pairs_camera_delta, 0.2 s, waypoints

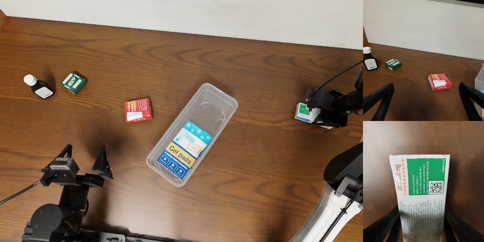R 458 -19 784, -16 26 95, 36 -88 31, 49. L -244 72 595, 6 -90 43, 99 1 -12, 89. Camera 761, -1 -31 -95

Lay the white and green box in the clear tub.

R: position x=-2 y=-5 z=-18 rotation rx=+1.6 ry=+0.7 rz=-0.3 grip=-6 | L: position x=+0 y=+0 z=+0 rotation rx=+0.1 ry=+0.0 rz=+0.0
